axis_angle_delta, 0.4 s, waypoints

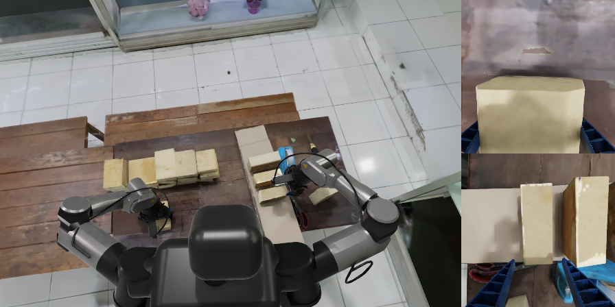R 328 -292 161, -6 25 -97, 98 20 -1, 58. L 219 293 28, -26 -4 -96, -17 99 0, 92. Camera 26 -42 1296, 38 -1 -92, -3 -100 0

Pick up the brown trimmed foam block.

right rotation: -0.63 -0.78 -0.01 0.1; gripper: 5.8
left position: 0.0 0.0 0.0; rotation: -0.98 -0.14 -0.14 0.1; gripper: 5.0
